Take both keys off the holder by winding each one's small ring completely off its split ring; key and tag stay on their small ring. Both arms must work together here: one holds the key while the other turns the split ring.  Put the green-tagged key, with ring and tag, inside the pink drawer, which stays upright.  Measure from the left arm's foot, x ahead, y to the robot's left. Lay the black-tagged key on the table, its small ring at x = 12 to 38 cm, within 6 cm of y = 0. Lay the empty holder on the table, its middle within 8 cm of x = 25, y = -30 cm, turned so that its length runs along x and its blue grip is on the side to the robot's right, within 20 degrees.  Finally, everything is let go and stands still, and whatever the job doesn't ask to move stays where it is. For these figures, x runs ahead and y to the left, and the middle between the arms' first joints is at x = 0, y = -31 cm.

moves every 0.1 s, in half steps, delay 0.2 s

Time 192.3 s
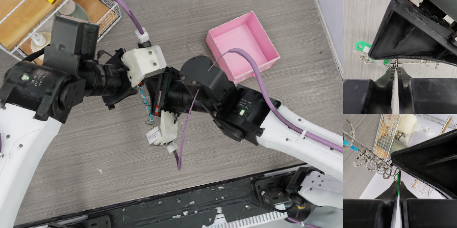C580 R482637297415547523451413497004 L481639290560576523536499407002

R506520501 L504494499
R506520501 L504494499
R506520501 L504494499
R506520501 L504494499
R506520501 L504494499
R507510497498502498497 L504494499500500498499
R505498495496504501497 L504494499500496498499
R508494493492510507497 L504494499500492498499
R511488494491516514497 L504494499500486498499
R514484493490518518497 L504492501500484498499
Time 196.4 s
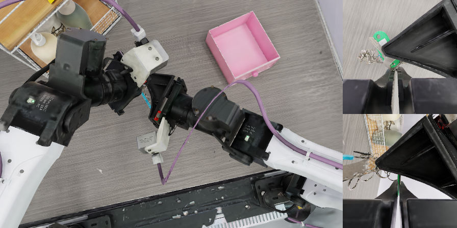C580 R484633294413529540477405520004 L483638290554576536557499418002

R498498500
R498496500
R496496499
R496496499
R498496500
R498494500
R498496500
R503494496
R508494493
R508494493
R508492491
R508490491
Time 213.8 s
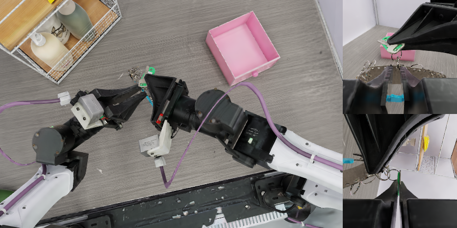C580 R485632292412528538478404520004 L484638289582484555556498417011

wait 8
L500500498
L503500496
L503500496
hold
hold
hold
L498500500500498500489
L498500498500498500489
L498500498500498500495
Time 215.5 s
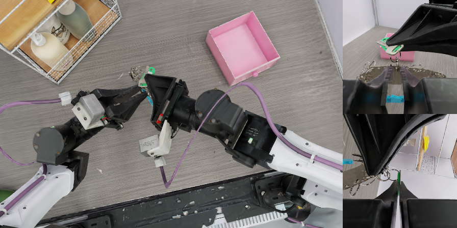C580 R485632292412528538478404520004 L484638289582484555556498417008

hold
hold
hold
hold
hold
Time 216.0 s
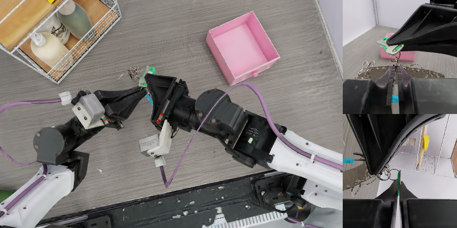C580 R485632292412528538478404520004 L484638289582484556556498417002

hold
hold
hold
hold
hold
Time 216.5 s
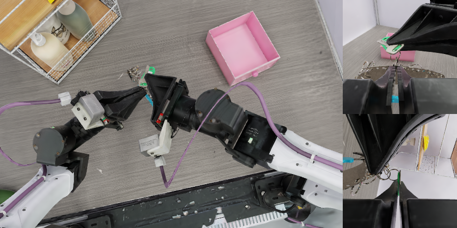C580 R485632292412528538478404520004 L484638289581484556557498418002

hold
R498502500499496496497 L500500498493504513499
R496502501498492491497 L502500500484508525499
R494504501497488487497 L502500500478510536499
R492506500497484483497 L503500507473514541499
R496524499494484478497 L501516504468514544499
R496540497493482474497 L502532500461514547499
R497550495489480473497 L502538492459514549499
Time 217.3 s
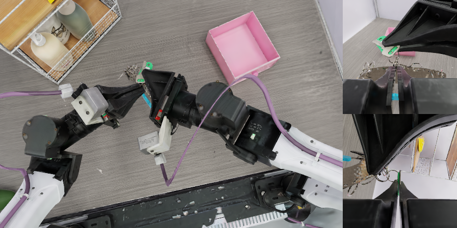C580 R484627293411528536477404517004 L484634290583498555555502417002

R497548495489478473497 L501534488459516551499
R497546493489478473497 L501530484461516551499
R500548492489478473497 L501528484463516551499
R500556490488480471497 L501536484463516551499
R502562488486480470497 L500540482460514553499
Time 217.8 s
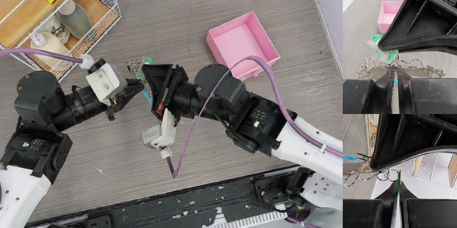C580 R484627295411535530469406516004 L484633291583526550551502414002

R501558488486480470497 L498536481463514551499
R501554486485478472497 L498528479465514550499
R499550484485478474497 L499522477467516548499
R499550484485478474497 L499520475468516546499
R500546482486480479497 L499520475473514533499
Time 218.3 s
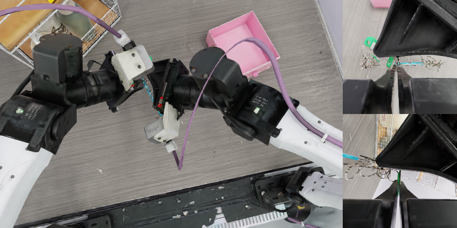C580 R484629297413544522458410516004 L485635292572558539545503411002

R500544482487484483497 L499518475479510520499
R501540478488488487497 L499518473484508509499
R499534484490492490497 L502512480487506503499
R501530488492494490497 L505508487490504500499
R502528492494496491497 L507506487490504500499
